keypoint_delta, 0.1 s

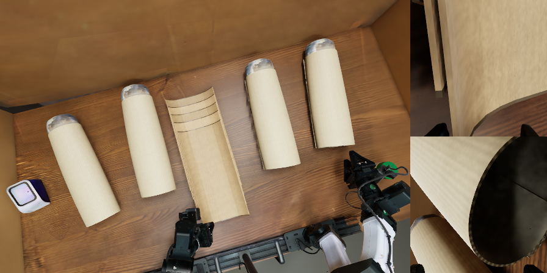R 509 906 67, -17 48 86, 8 88 -47, 51. L 3 974 -174, 44 83 33, 84 -52 18, 34. Camera 1034, 0 99 16, 100 0 0

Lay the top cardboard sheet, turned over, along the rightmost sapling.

R500500500500496502500504498 L508521503488509497499501494
